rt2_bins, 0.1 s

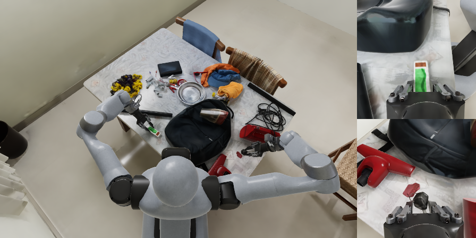R 302 -429 69, 10 53 -84, 98 -19 0, 33. L 477 164 19, -38 -56 -73, -83 55 0, 35. Camera -169 1 1318, 49 -1 -87, 0 -100 1

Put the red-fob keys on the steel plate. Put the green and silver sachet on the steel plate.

0 133 130 148 125 127 117 255 134 131 144 128 127 143 255
